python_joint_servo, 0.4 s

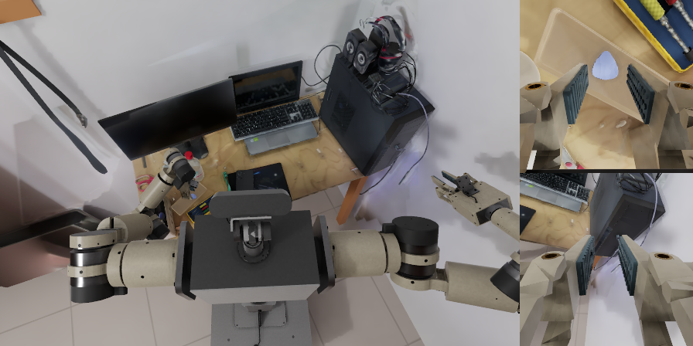R joints 130 26 -26 -118 -38 -113 -149, 174 -517 509, 79 4 -62, 31 -88 35, 21. L joints -116 -97 136 -101 -17 123 48, 389 278 44, 0 0 -100, -98 21 0, 35. Camera -188 -18 1236, 49 -1 -87, -5 -100 -2
right.servo_j([2.267, 0.462, -0.458, -2.056, -0.658, -1.965, -2.606])
right.gripper.move(0.021)
left.servo_j([-2.028, -1.689, 2.374, -1.768, -0.294, 2.152, 0.831])
left.gripper.move(0.035)

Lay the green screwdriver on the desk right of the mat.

right.gripper.move(0.020)
left.servo_j([-1.965, -1.716, 2.678, -1.903, -0.349, 2.180, 1.158])
left.gripper.move(0.036)
